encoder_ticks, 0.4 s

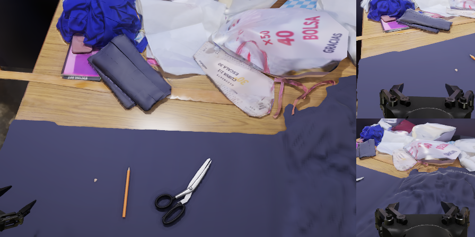R joints 24 -37 -38 91 56 -31 -80, 302 -568 263, 70 41 -58, 50 -87 -1, 89. L joints 135 -50 -112 -122 -51 35 50, 286 458 109, 74 -30 -60, -36 -93 2, 89. Camera 127 2 1003, 44 4 -90, 10 -99 0
2323,1628,1620,3080,2684,1693,1143,89,3584,1484,773,663,1466,2442,2615,89

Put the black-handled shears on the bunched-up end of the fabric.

2334,1666,1600,3086,2686,1696,1153,89,3584,1484,773,663,1466,2442,2615,89
